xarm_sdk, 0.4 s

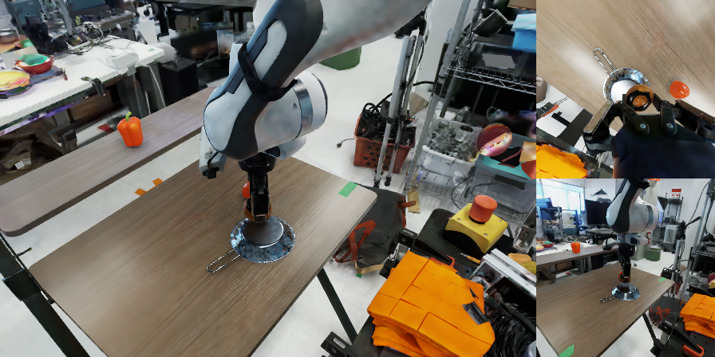R 627 -12 61, 0 1 -100, 73 -69 -1, 61. Camera 254 406 586, 50 -60 -62, -77 -64 0
arm.set_servo_cartesian([627.4, -11.8, 60.7, -179.3, -0.5, 46.7])
arm.set_gripper_position(583)

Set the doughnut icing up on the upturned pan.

arm.set_servo_cartesian([600.6, 1.0, 41.2, -179.7, 0.0, 45.1])
arm.set_gripper_position(202)
